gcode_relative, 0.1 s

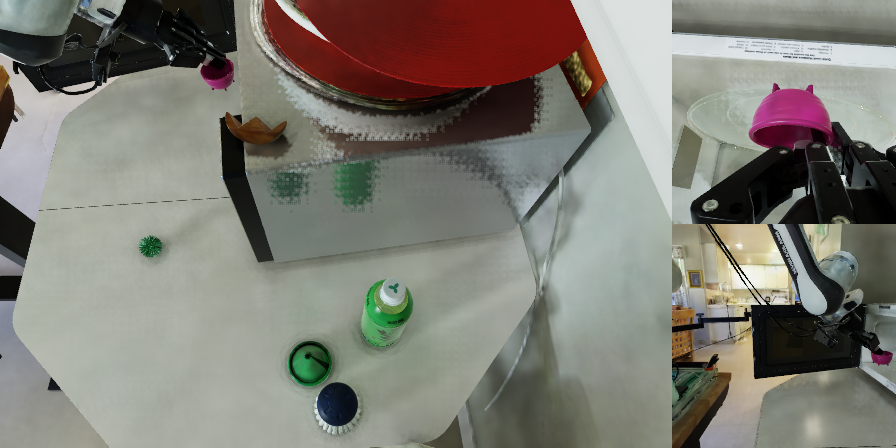R 653 126 160, 74 -1 -67, -8 99 -10, 8. Camera 846 -511 743, 1 45 -89, 100 -3 0

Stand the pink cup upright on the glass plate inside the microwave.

G91 G1 X2.4 Y1.3 Z-1.2 A0.0 B0.0 C0.3 S0.0
